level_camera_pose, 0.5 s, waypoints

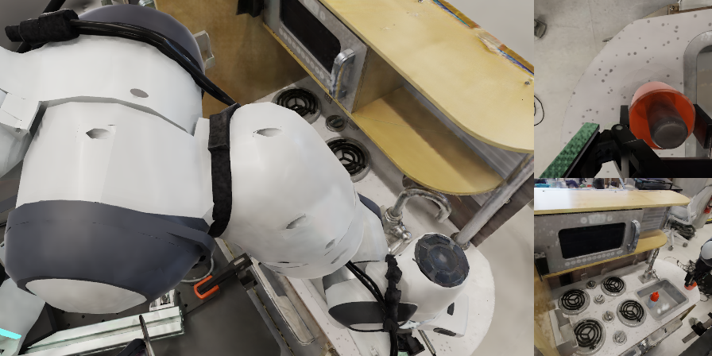R 212 831 190, -1 100 -1, -43 0 90, 57. Camera 883, 0 85 53, 100 0 0
R553708298499600499457500590057

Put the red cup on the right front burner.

R526696345500600500452500588018
